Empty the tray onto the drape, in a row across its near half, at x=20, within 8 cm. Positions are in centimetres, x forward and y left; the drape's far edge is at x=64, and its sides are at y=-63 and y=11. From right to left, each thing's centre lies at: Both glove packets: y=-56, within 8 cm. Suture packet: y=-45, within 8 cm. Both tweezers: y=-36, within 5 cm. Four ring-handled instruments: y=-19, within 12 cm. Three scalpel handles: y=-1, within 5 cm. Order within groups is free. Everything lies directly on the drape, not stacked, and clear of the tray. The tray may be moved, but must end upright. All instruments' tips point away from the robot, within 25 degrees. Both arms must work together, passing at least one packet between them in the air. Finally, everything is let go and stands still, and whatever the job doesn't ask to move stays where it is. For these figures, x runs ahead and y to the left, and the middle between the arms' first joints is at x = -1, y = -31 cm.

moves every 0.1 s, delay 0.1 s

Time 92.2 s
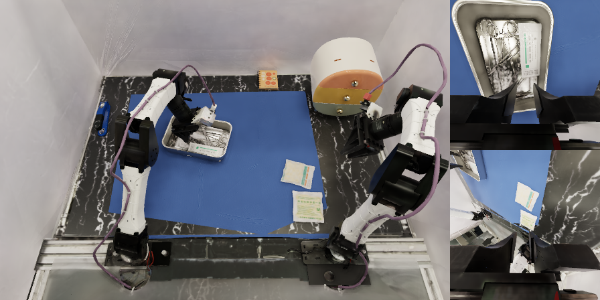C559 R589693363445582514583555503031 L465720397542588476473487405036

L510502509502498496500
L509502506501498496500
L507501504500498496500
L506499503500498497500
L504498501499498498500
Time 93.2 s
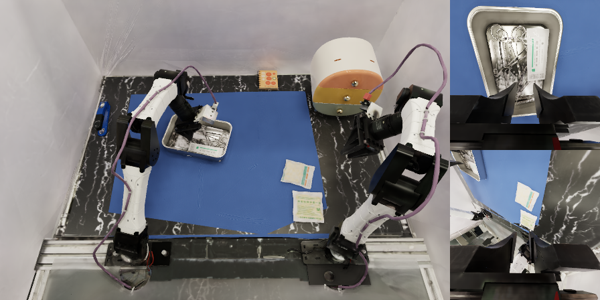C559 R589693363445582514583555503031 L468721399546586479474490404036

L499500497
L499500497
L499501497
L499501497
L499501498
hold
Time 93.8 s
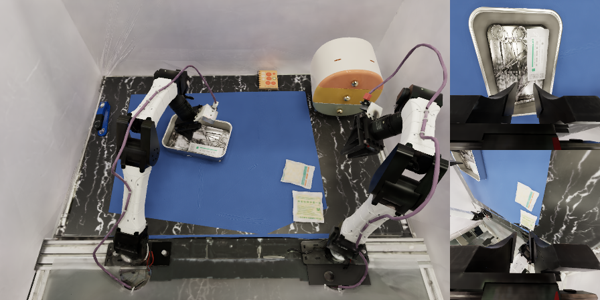C559 R589693363445582514583555503031 L468721399546586478474490404036

hold
L506503494495500502500
L512506490490500503500
L518508486488500504500
L520509483487500504500
L515508481488499504500
L510506485491499503500
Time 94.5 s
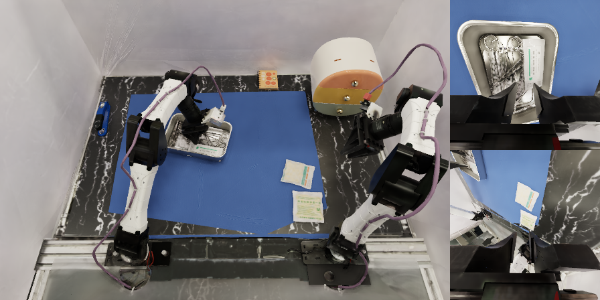C559 R589693363445582514583555503031 L474725395541585467473477406036

L506507489493498502500
L505509492493498502500
L504509494495499501500
L504507495496499501500
L503504496
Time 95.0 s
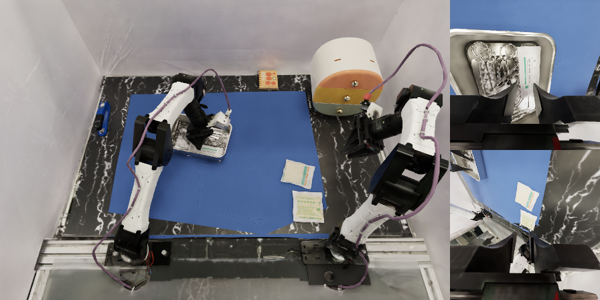C559 R589693363445582514583555503031 L476728392539584462475470408036

L502502497
L501502497
L501502498
L501502498
L501502498
L501502498
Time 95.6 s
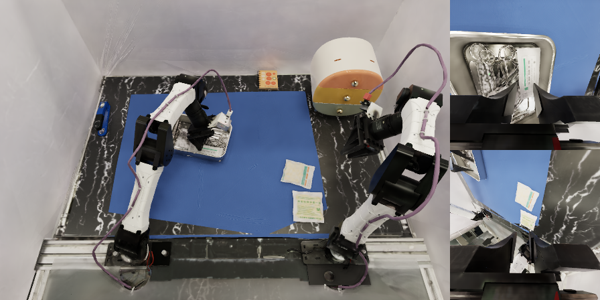C559 R589693363445582514583555503031 L476728391539584461475469408036

L501502498
hold
hold
hold
hold
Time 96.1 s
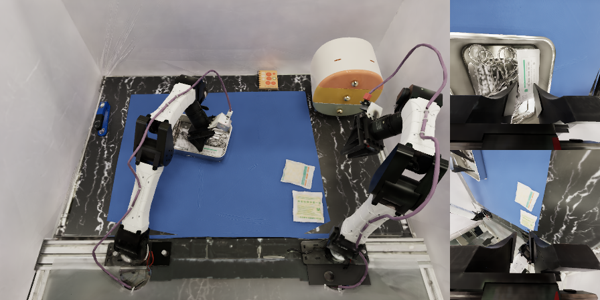C559 R589693363445582514583555503031 L477729391540583461475468408036

hold
L498500495499500501500
L497500490497500502500
L497500490497500502500
L497500493497500502500
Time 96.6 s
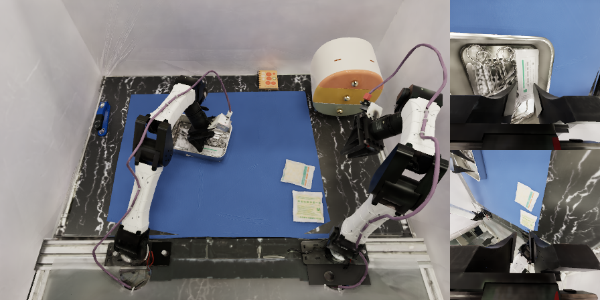C559 R589693363445582514583555503031 L477729389540583460475468409036

L497496495
L497491495
L496488493498500502490
L496484491498500502490
L495483489498500502485
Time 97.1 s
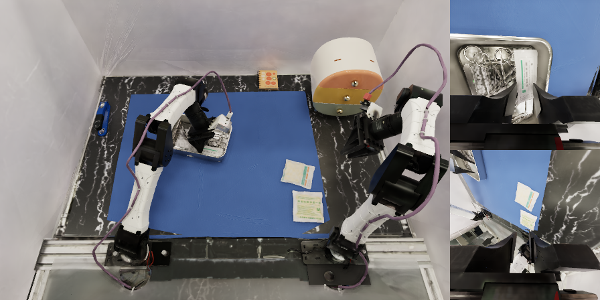C559 R589693363445582514583555503031 L477729389540583460476467409028

L495482486499500502492
L494483485499500502489
L495483487500500501493
L497485494502500500493
L497488497
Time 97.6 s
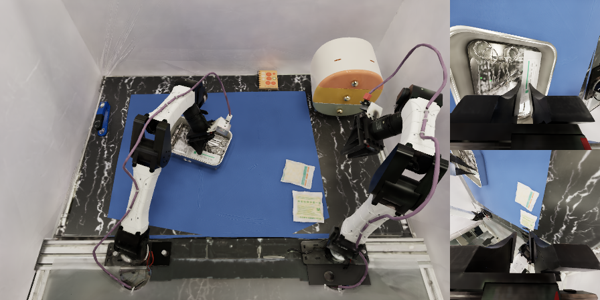C559 R589693363445582514583555503031 L476727384538582457476464410014

L498490501502500500486
L499491503502500501487
L499490503501500501490
L499492504502500501492
L499490505502500500493
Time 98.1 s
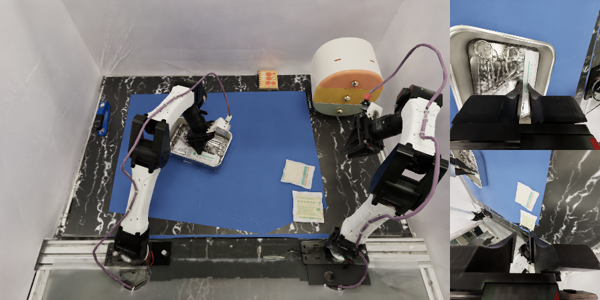C559 R589693363445582514583555503031 L475726384538582457476464410008

L499489506502500500493
L500487506
L500486507
L500476509507500498495
L501465512511500496496
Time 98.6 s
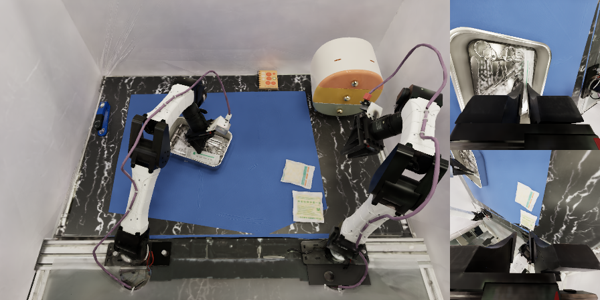C559 R589693363445582514583555503031 L475724384538582457476464410004

L502455513517500493497
L502444515523500490497
L502438515526500488498
L502438515526500487499
L503453514520501490499
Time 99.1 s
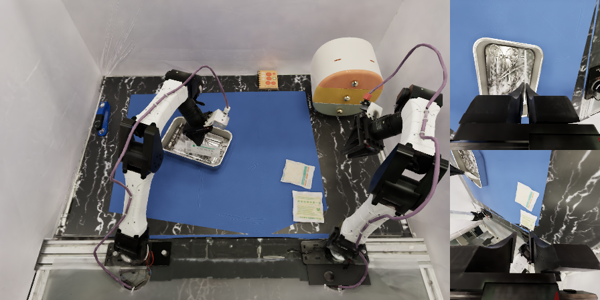C559 R589693363445582514583555503031 L476708385545585473474484405001

L502469512512501493499
L500484511507501496500
L499490510505501497500
L499490510505501497500
L499490510505501497500
L499490510505501497500
L499490510505501497500
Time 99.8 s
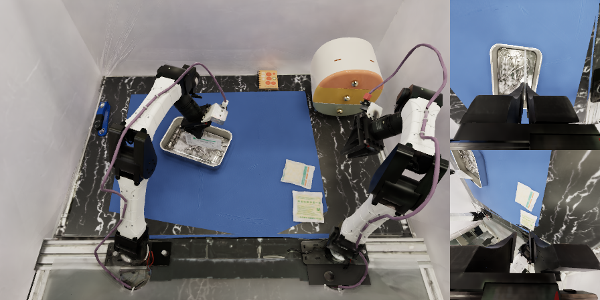C559 R589693363445582514583555503031 L477703385548585479473492404001

L499491509504500497500
L499493506502500497500
L500497503
hold
L501502498
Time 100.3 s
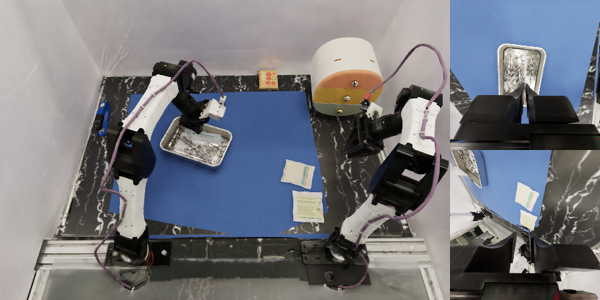C559 R589693363445582514583555503031 L477700388551584483473497404001

L500503497
L500504498
L500504498
L500504499
L500503499
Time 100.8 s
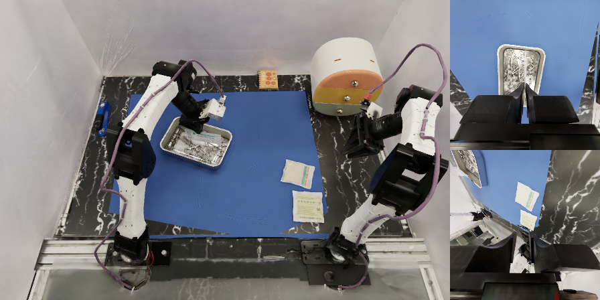C559 R589693363445582514583555503031 L477700388551584482472496404001

L500502499
hold
hold
L512500490493488500500
L523498482486475499500
L533497474479464498500
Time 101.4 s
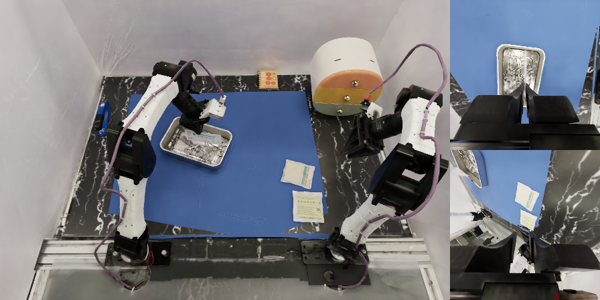C559 R589693363445582514583555503031 L477702386551583480480489403001

L540491472478458497500
L544482473480455495500
L544478476482453495500
L545480478481452494500
L546484480481451494500
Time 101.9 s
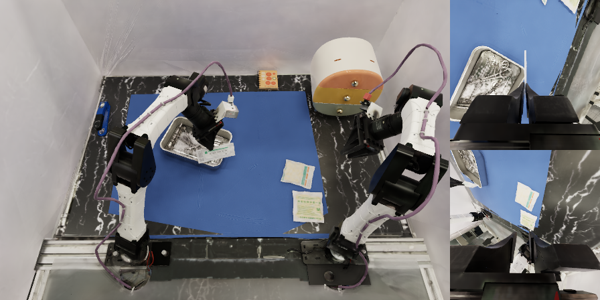C559 R589693363445582514583555503031 L490702373558579482527461412001

L549491480481451492500
L551494481483451489500
L556496481488451483500
L561496484494450477500
L565499487499449474500
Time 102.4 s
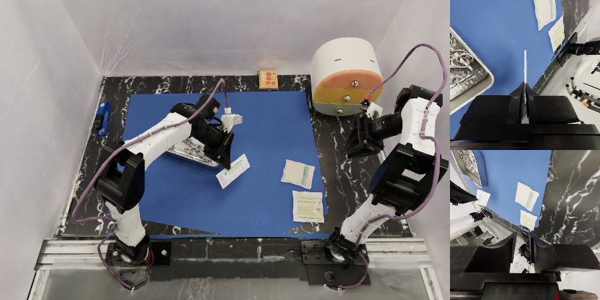C559 R589693363445582514583555503031 L504708356567574494563439451001

L569498494503447472500
L571497501504445470500
L571497502504442468500
L561496508505447468500
L551493517507453469500
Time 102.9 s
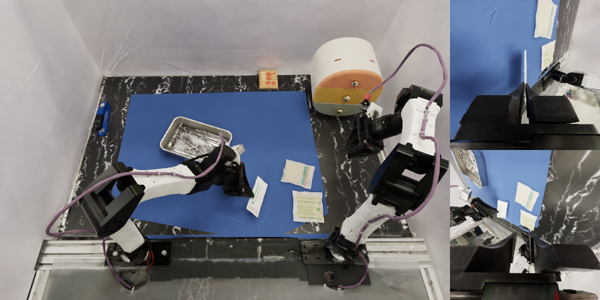C559 R589693363445582514583555503031 L523721338573565523568428487001

L533498530507464474500
L518504535508472480500
L508502530507480485500
L502503522506486490500
L497500517505489494514
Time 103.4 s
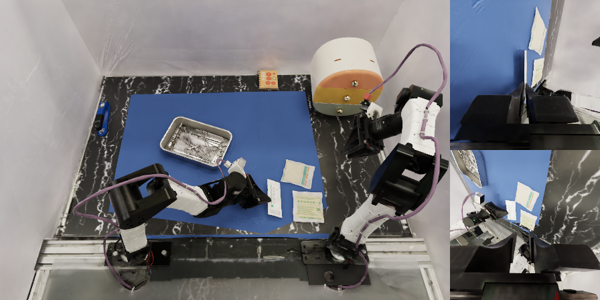C559 R589693363445582514583555503031 L532726341576550542554416501001

L495499514504490497514
L495498512504491498512
L498492512505492496500
L498491512505493496500
L498491512505493496500
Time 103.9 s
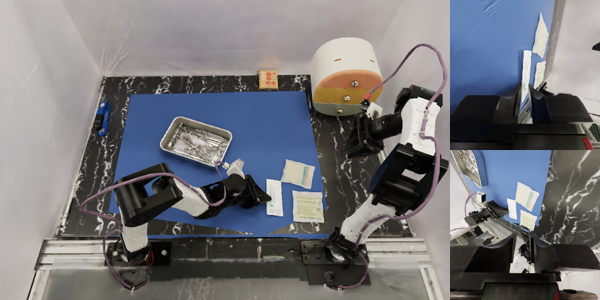C559 R589693363445582514583555503031 L531729342574550544555417502013

L499490511504494496500
L501490509504495496500
L502491506503497496500
L502493503502499498500
L501496501
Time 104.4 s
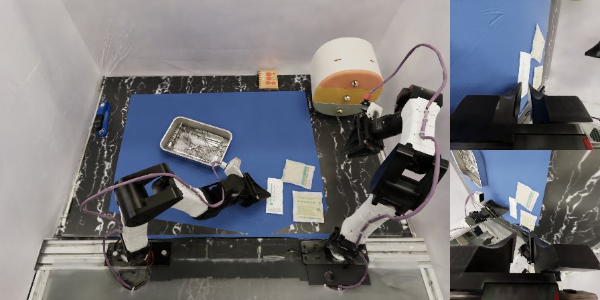C559 R589693363445582514583555503031 L531727345573546550552415502013

hold
hold
hold
hold
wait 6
L501498500
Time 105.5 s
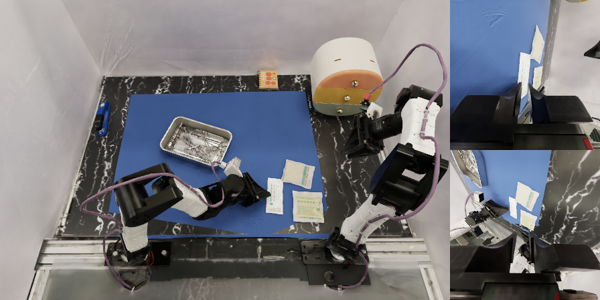C559 R589693363445582514583555503031 L531727345573547550553415503013

L501497500
L502497500
L502497500
L501498500
hold
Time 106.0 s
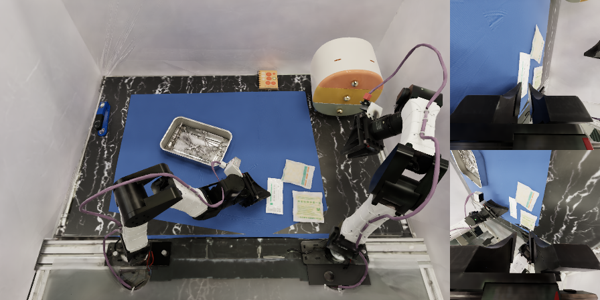C559 R589693363445582514583555503031 L531727345573547550553415502013

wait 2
L494499500
L487499499
L480500498
L473504497
L471506498
L473504499
L477489498
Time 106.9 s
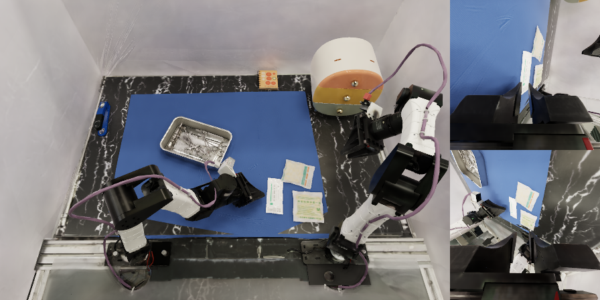C559 R589693363445582514583555503031 L524726344573547550553415502013

L481475498
L483463498
L483462497
L468486519489499515508
L456505543480498526508
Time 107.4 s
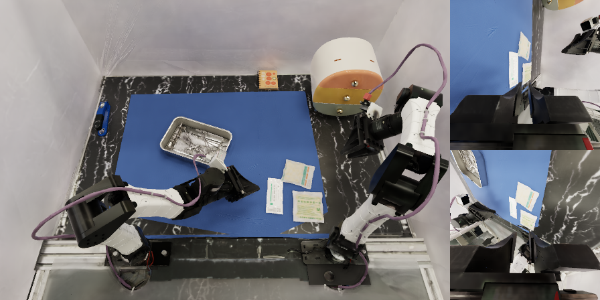C559 R589693363445582514583555503031 L519708345576541551548412499016

L444519562473498535512
L436531559468500539507
L435542546464503541505
L434546537463504541500
L433541535464504540500
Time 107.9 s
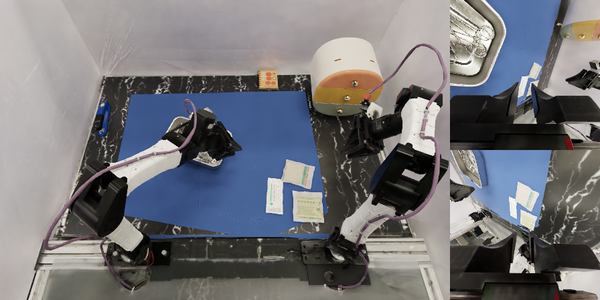C559 R589693363445582514583555503031 L502705380549575544575438522027

L432534536466503539500
L431531536467502539500
L429531534467500540500
L441542512468501534500
L453551490467501527500
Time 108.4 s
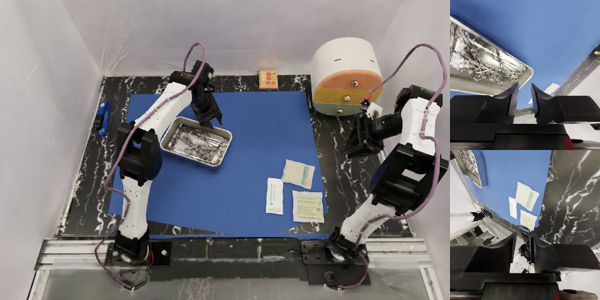C559 R589693363445582514583555503031 L486709410517595525591475533027

L466553468470501520500
L477543469477501514500
L483528476485500510500
L487519484490500508500
L488518486491499507500
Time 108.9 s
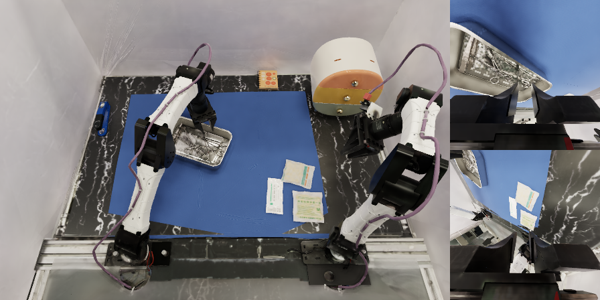C559 R589693363445582514583555503031 L480720406505600507594493534027

L489518487491499507500
L490518488492499506500
L490518488492499506500
L491517490493499505500
L493514491494499504500
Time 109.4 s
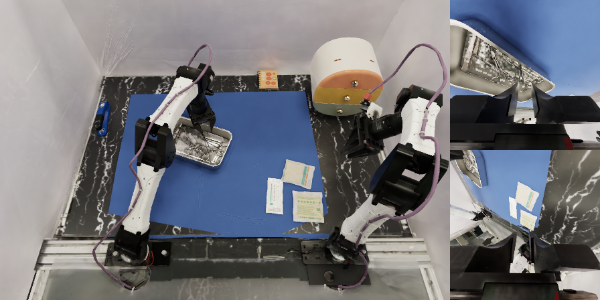C559 R589693363445582514583555503031 L478722404502600504594497534027

L495510493496499503500
L498504497
hold
L501497502
L501497502
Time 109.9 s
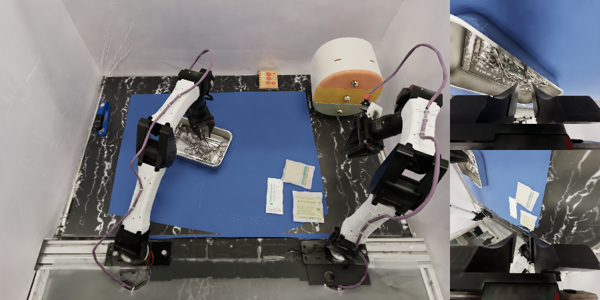C559 R589693363445582514583555503031 L477725402498600500594502535027

L501497501
L501497501
L501497501
L501497501
L501497501
L501497501
L501498501
L501497501
L501497501
L501497502
L501497502
L501497501
R481510502498500493500 L501497501
R462521503496500486500 L501497501
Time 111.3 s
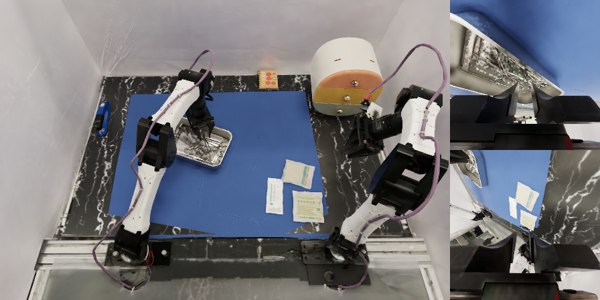C559 R589693363445582513583555502031 L477725402498600499594502535027

R446531504495500479493 L501497501
R444532507496502474493 L501497501
R451532514499506472491 L501497501
R455535518499509471495 L501497501
R455537518499510471493 L501497501
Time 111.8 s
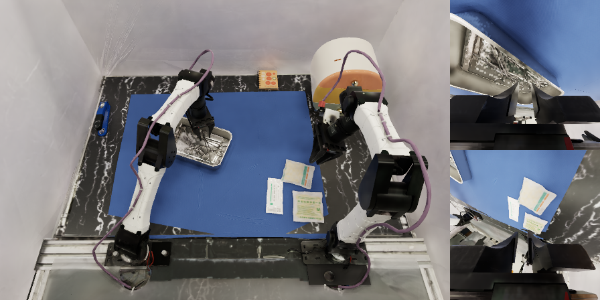C559 R563704362466594499594534506021 L477725402498600499594502535027

R454539518499511471495 L501497501
R456543518498511471493 L501497501
R459542520500511471500 L501497501
R470536523504510479500 L501497501
R481533522507509487500 L501498501
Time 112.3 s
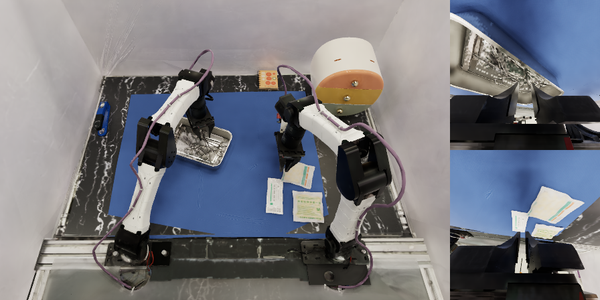C559 R542720364496599489600505504013 L477725402498600499594502535027

R492533517507508493500
R498535517507506495500
R500534511505504496500
R502531509504503496500
R502522508505502496500
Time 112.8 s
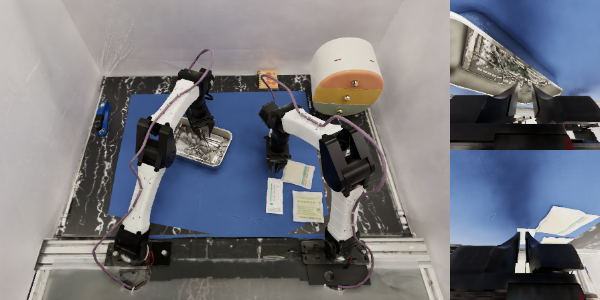C559 R539731366499600491600501498013 L477724402498600500594502535027

R502516508505501497500
R503512507504501497500
R504510506503501497500
R505508500503501496500
R505508494502501496500
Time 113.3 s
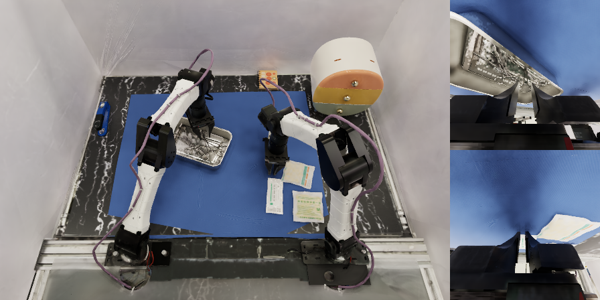C559 R538733367498600494600501497013 L477724402498600500594502535027

R505507488502500496500
R504504487503500496500
R504504482502500497500
R505504482502501497500
R505504483502501497500
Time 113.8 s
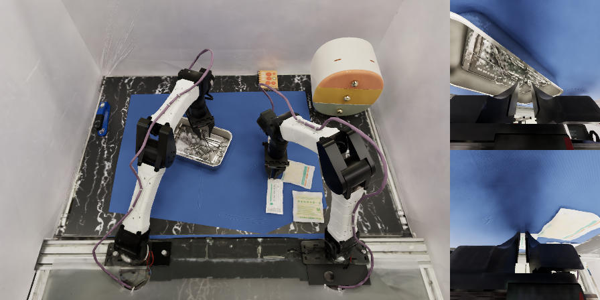C559 R538734362499600494600501498013 L477724402498600500594501535027

R505504483502501497500
R505504488502501497500
R505504493502501497500
R505504497502501497500
R505504499502501497500
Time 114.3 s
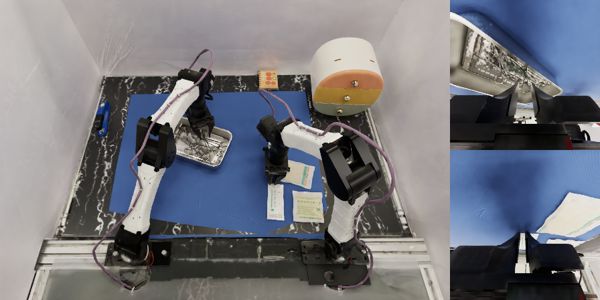C559 R538734358499600494600501498013 L477724402498600500594501535027

R505503499502501497500
R505503499502501497500
R505503499501501497500
R505503499501500497500
R505503499501500497500
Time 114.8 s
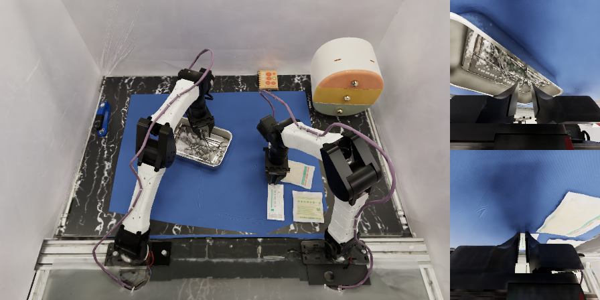C559 R538734358499600495600500497013 L477724402498600500594501535027

R505503499501500497500
R505503499501500497500 L499505500
R505503499 L499509500
R505503499 L499516500
R505503499 L499522498
R505503499 L499519499
R505503499 L500515500
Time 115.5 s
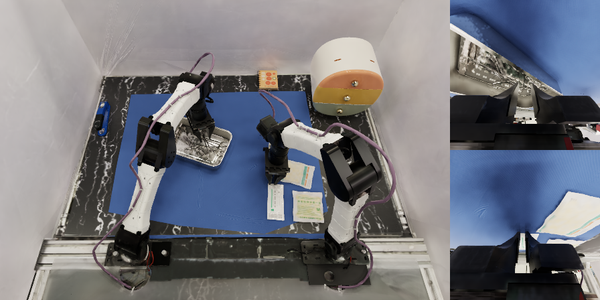C559 R538734358500600495600500497013 L477730401498600498594503535027

R505503499 L501508502
R505503499 L500506502
R505503499 L500506501
R505503499 L500505501
R505503499 L500505501
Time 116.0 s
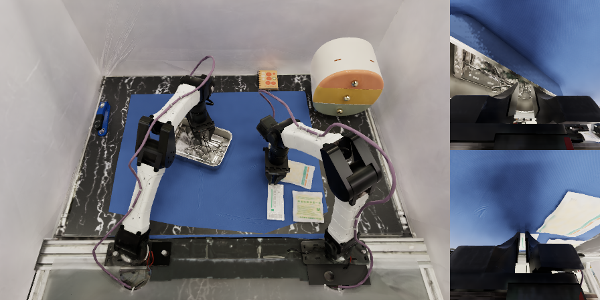C559 R538734358500600495600500497013 L477731402498600499594502535027

R505503499 L500505501
R505503499 L500505501
R505503499 L500505501
R505503499 L500505501
R505503499 L500505501
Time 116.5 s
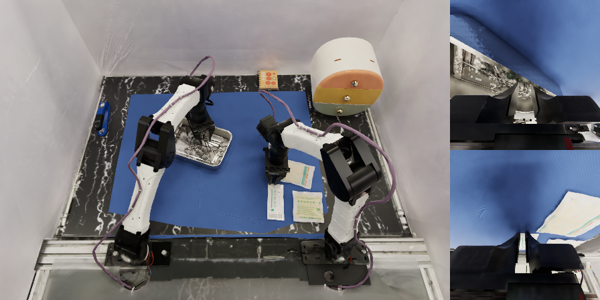C559 R538734358500600495600500497013 L477732402498600500594501535027

R505503499 L500505501
R505503499 L500504501
R505503499 L500504501
R505503499 L500504501
R505496502 L500504501499500500472
R505489504 L500503500499500500472
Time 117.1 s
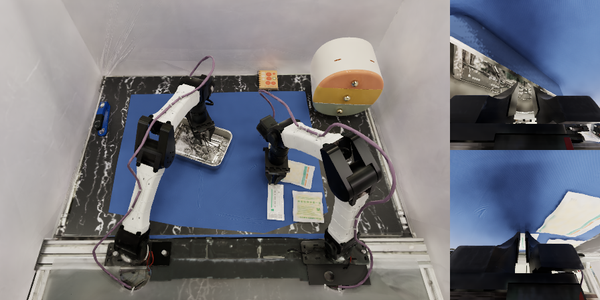C559 R538734358500600495600500497013 L477732402499600501594500535018

R508471507 L499503498498500500483
R511452509 L498502496497500501490
R519439515504499503500 L498502496497500501490
R530433517506499507500 L498502496498500501490
R548436515507499513500 L498502497
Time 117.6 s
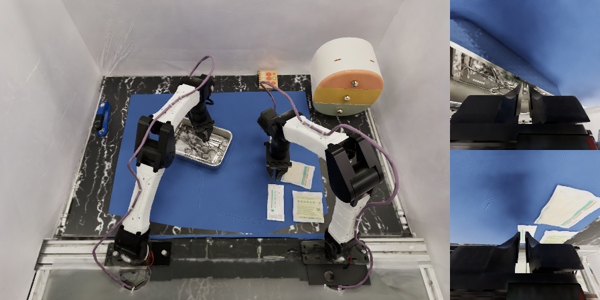C559 R542722361500600496600500496013 L477732403500600502594500535011

R556441514508497518500 L499502498
R557446513509494522500 L499502498
R556448513510492525500 L499502498
R552449513512489526500 L499501498
R549447515513488527500 L499501498
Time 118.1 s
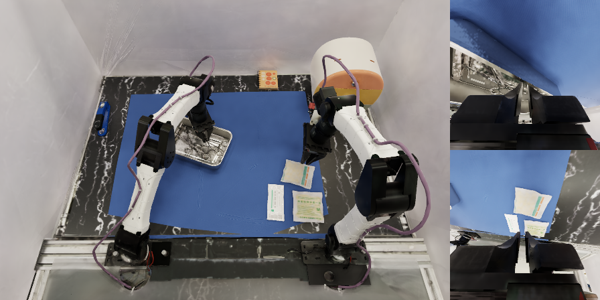C559 R567705365478597506597522490013 L477732403500600502594500535011

R529459510512488520500 L499501498
R510473505509489514500 L499501498
R495489500504489509500 L499501498
R491493500502492507500 L499501498
R494494502502494505500 L499501498
